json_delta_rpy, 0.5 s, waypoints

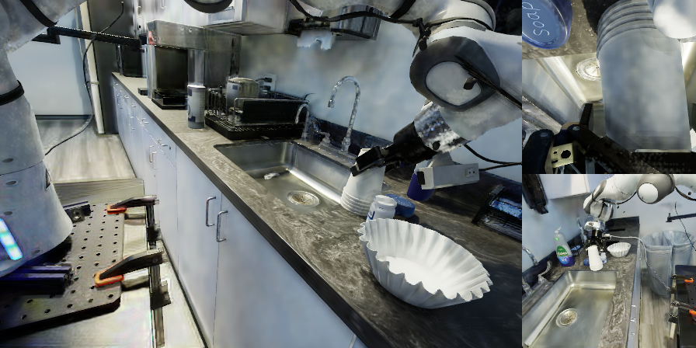R 680 -95 94, 1 67 -75, -100 2 0, 87. Camera 194 -481 300, 43 81 -40, 90 -42 11

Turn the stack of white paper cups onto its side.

{"arm": {"position": {"x": -1.4, "y": -0.3, "z": 2.9}, "rotation": {"roll": 0.0, "pitch": 0.0, "yaw": -0.2}}}
